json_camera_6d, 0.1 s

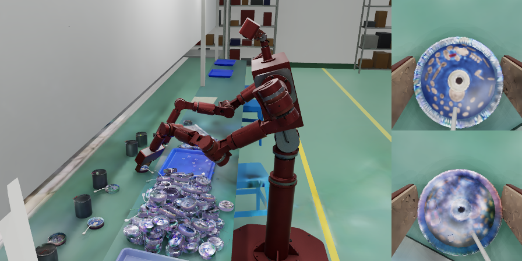R -225 100 2123, -50 86 14, -31 -32 90, 60. L -271 185 1905, -45 67 59, 60 -27 76, 61. Camera 844, 0 -94 -34
{"right": {"position": [-0.225, 0.100, 2.123], "rotation": [-0.813, -0.402, -0.422, -0.306, -0.321, 0.896], "gripper": 0.060}, "left": {"position": [-0.271, 0.185, 1.905], "rotation": [-0.668, -0.690, 0.279, 0.596, -0.271, 0.756], "gripper": 0.061}}

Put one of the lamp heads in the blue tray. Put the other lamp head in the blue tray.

{"right": {"position": [-0.225, 0.094, 2.121], "rotation": [-0.813, -0.402, -0.422, -0.306, -0.321, 0.896], "gripper": 0.050}, "left": {"position": [-0.270, 0.180, 1.903], "rotation": [-0.668, -0.690, 0.279, 0.596, -0.271, 0.756], "gripper": 0.050}}
